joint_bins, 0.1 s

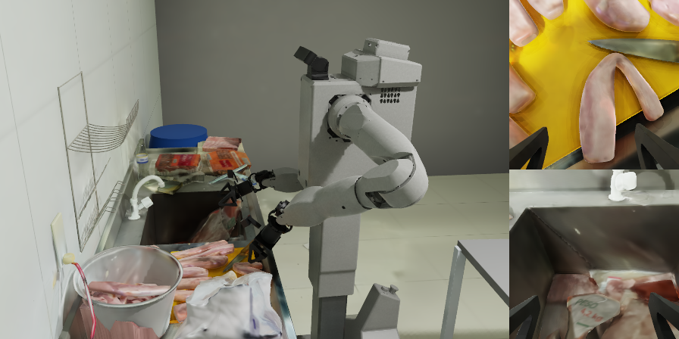R joints 31 -3 -2 125 -5 -27 0, 443 -237 96, 92 1 -39, 0 -100 -2, 89. L joints 38 89 -80 -133 78 26 -22, 365 282 108, 46 -26 -85, -51 -86 -1, 70. Torso joints -135. Base. Camera 571 1723 950, -13 -93 -34, -99 14 0

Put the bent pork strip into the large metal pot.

128 128 128 128 128 128 128 252 128 128 128 128 128 128 128 204 128 128 128 128
